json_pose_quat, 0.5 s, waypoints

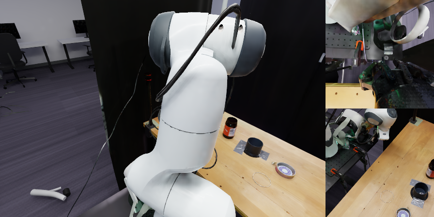R 191 256 32, -42 -4 -91, -9 100 0, 38. Camera -148 -168 722, 47 71 -53, 83 -55 0
{"arm": {"position": [0.191, 0.256, 0.032], "rotation": [0.215, 0.044, -0.976, 0.009], "gripper": 0.038}}

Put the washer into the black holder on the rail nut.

{"arm": {"position": [0.176, 0.253, -0.004], "rotation": [0.217, 0.044, -0.975, 0.007]}}
